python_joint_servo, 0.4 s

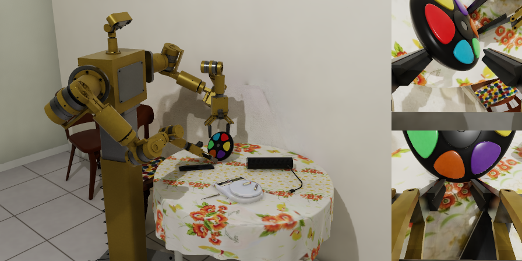R joints -52 98 25 -69 10 42 25, 363 213 15, 39 72 -58, 88 -48 0, 43. L joints 24 70 -38 -103 -71 124 -26, 374 296 110, 0 1 -100, -87 -50 0, 85. Camera 929 -1620 875, -32 88 -34, 94 34 0
right.servo_j([-0.912, 1.703, 0.432, -1.210, 0.177, 0.740, 0.431])
right.gripper.move(0.043)
left.servo_j([0.423, 1.229, -0.670, -1.803, -1.244, 2.164, -0.449])
left.gripper.move(0.085)

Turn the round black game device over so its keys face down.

right.gripper.move(0.042)
left.servo_j([0.408, 1.259, -0.670, -1.779, -1.245, 2.172, -0.558])
left.gripper.move(0.078)
